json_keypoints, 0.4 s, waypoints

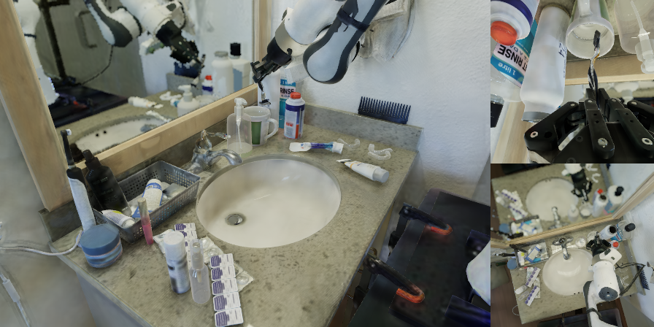R 702 -205 223, 69 -16 -70, 16 98 -7, 13. Camera 112 573 503, 55 -66 -51, -77 -64 -1
{"arm": {"points": [619.1, -185.4, 307.2, 699.5, -221.3, 224.0, 704.9, -188.8, 221.7]}}

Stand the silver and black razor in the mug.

{"arm": {"points": [641.4, -195.9, 296.5, 729.6, -219.2, 217.9, 731.4, -199.4, 216.6]}}
